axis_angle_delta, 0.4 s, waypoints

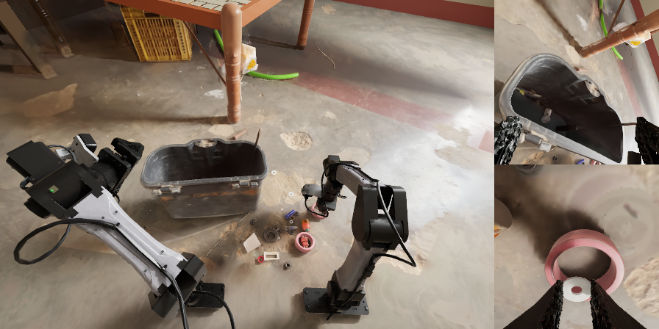R 323 -239 48, -5 0 -100, 95 -32 -4, 24. L 236 361 427, 87 -9 -49, 34 -62 71, 94. Camera -101 56 850, 62 2 -78, 4 -100 1

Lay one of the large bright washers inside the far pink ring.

right position: 0.5 -0.3 -0.3; rotation: -0.02 -1.00 0.02 2.3; gripper: 1.3
left position: 0.0 0.0 0.0; rotation: -0.07 -0.72 -0.69 0.1
